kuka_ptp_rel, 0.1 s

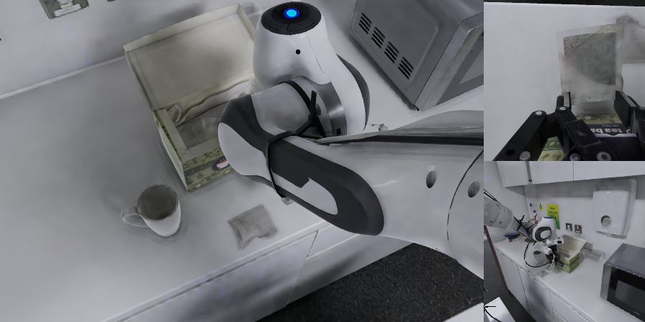R joints -4 -2 6 -128 0 125 -1, 513 17 97, -1 -3 -100, -6 100 -3, 52. Camera 178 233 785, 46 -20 -86, -40 -92 0

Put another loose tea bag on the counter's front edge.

PTP_REL {A1 0.02, A2 0.26, A3 -0.01, A4 -0.77, A5 -0.21, A6 0.89, A7 0.12}
GRIP(12.4)
